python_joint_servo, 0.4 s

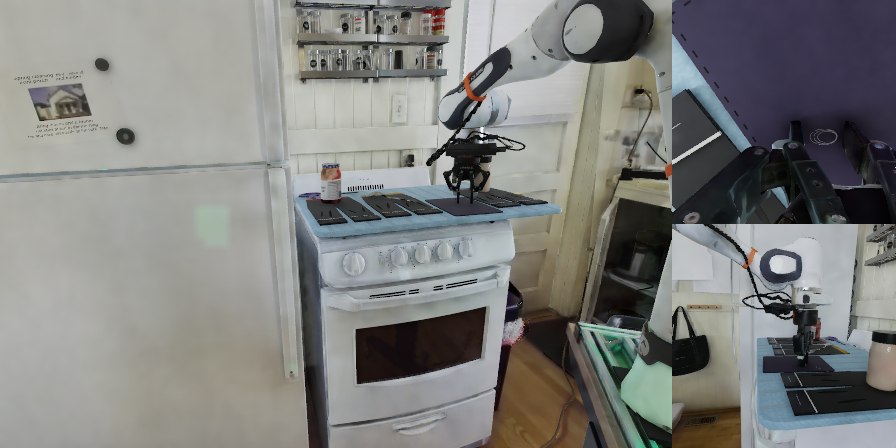R joints -24 16 -31 -106 8 119 29, 497 369 61, 1 -1 -100, -3 100 -1, 34. Camera -641 331 311, 88 37 -28, 38 -92 -4
arm.servo_j([-0.426, 0.280, -0.548, -1.845, 0.147, 2.076, 0.503])
arm.gripper.move(0.034)

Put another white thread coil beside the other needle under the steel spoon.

arm.servo_j([-0.439, 0.305, -0.541, -1.836, 0.172, 2.082, 0.479])
arm.gripper.move(0.000)
